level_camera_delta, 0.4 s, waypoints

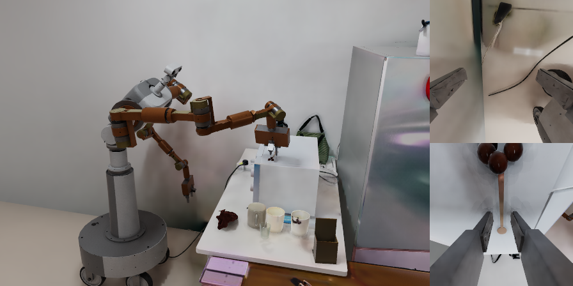R 286 674 1712, 16 91 38, -92 0 38, 20. L -182 1323 2449, 10 99 0, -21 2 -98, 84. Base. Camera 954, 0 34 94, 100 0 0

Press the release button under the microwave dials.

R497485495498499499501 L500500500 B500500500
